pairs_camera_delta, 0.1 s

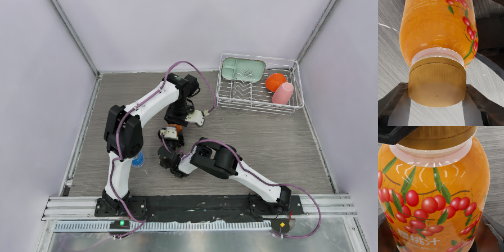R -70 19 950, 13 -86 50, 99 10 -9, 57. L -71 -31 879, 0 48 88, -34 82 -45, 39. Camera 852, -2 -50 -87

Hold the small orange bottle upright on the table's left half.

R: position x=+0 y=+0 z=+0 rotation rx=+0.0 ry=-0.1 rz=+0.0 grip=-14 | L: position x=+4 y=+2 z=-5 rotation rx=-0.6 ry=+1.9 rz=+0.2 grip=-6
